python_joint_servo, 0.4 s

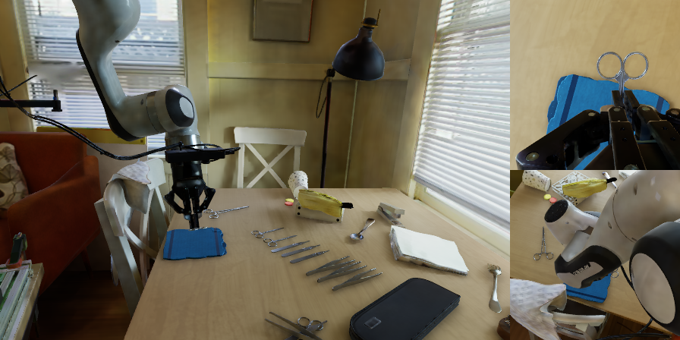R joints 11 16 13 -135 -37 135 -35, 446 134 85, 1 -38 -92, -100 0 -1, 5. Camera 252 -579 432, 43 86 -27, 90 -44 3
arm.servo_j([0.200, 0.284, 0.222, -2.349, -0.641, 2.356, -0.613])
arm.gripper.move(0.005)

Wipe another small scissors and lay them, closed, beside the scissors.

arm.servo_j([0.343, 0.462, 0.241, -2.073, -0.641, 2.087, -0.506])
arm.gripper.move(0.000)
